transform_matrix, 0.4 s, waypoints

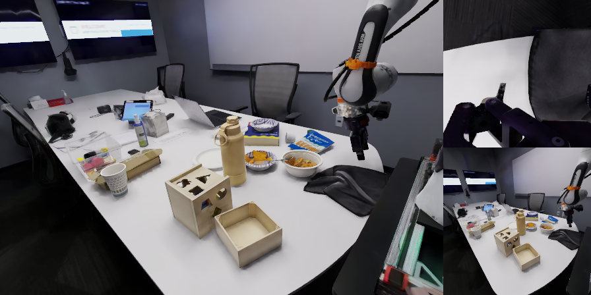R 244 -293 65, -32 -5 -95, -13 99 -1, 87. Camera 75 565 495, 67 -60 -43, -70 -71 -10
matrix: -0.939 -0.126 -0.321 0.244 -0.115 0.992 -0.052 -0.293 0.325 -0.012 -0.946 0.065; gripper: 0.087

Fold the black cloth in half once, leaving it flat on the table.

matrix: -0.937 -0.173 -0.304 0.245 -0.165 0.985 -0.052 -0.297 0.308 0.002 -0.951 0.045
